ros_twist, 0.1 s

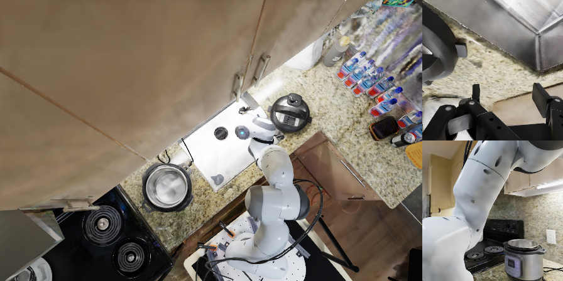R 519 -509 269, 22 -62 -76, 84 52 -18, 60. Camera 300 -9 1690, 17 -14 -98, -64 -77 0

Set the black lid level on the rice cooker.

twist: {linear: {x: -0.141, y: -0.272, z: 0.062}, angular: {x: 0.06, y: -0.33, z: -1.45}}
gripper: {position: 0.060}
